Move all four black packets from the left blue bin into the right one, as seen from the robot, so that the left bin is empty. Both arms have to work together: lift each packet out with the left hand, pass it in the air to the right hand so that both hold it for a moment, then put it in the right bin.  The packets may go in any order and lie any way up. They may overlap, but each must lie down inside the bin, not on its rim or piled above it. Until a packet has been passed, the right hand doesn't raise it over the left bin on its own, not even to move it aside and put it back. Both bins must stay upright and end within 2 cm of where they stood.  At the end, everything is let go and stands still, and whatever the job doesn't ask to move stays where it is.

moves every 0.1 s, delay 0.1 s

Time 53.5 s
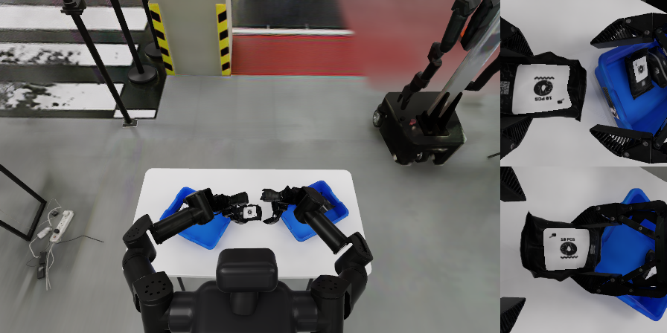C555 R510821408443582506490486599104e587758330 L496823408554583517510513401066e405751340

R492501501 L508497502
R492501501 L508497502
R492501501 L507497502
R495501501 L505498502
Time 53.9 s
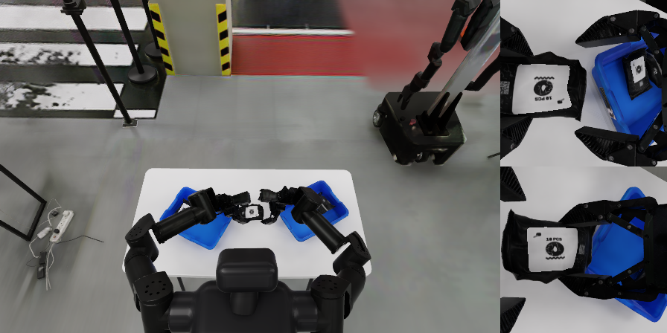C555 R507821408443582505490487599104e586759330 L499823408554583516510513401066e406751341

R498500501 L503498502
L502498502
L501497501
L501497501
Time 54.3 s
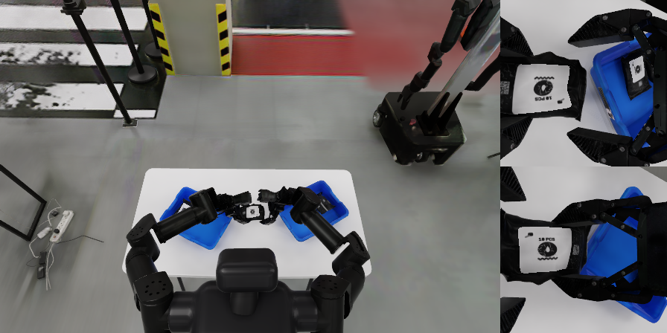C555 R507821408443582506490486599104e586759330 L499823408554583517510513401066e407751341

L501497501
L501497501
L501498501
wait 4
R500500500500500500460
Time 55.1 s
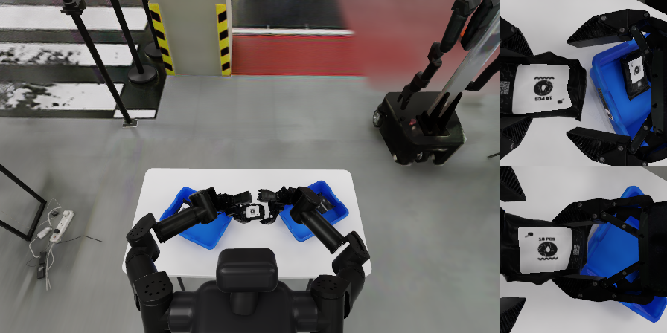C555 R507821408443582506490486599104e586759330 L500822408554582517510514401066e407751341

R500500500500500500460
R500500500500500500460
R500500500500500500460
R500500500500500500460
